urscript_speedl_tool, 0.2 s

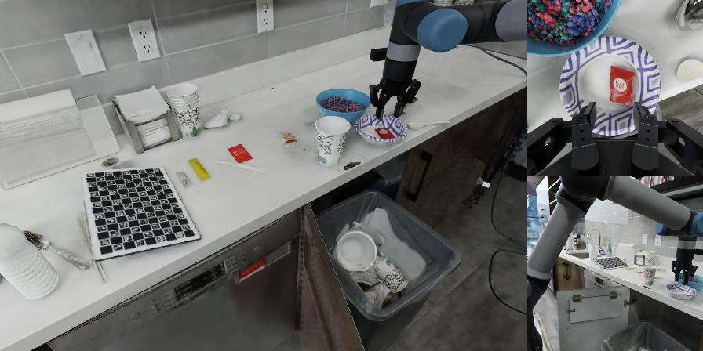R 334 435 776, 1 100 -1, 99 0 16, 43. Camera 524, -3 64 77, 100 5 0

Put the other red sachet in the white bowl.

speedl(in_tool([-0.004, -0.007, -0.033, 0.00, 0.00, 0.00]), a=5)
rq_move(125)
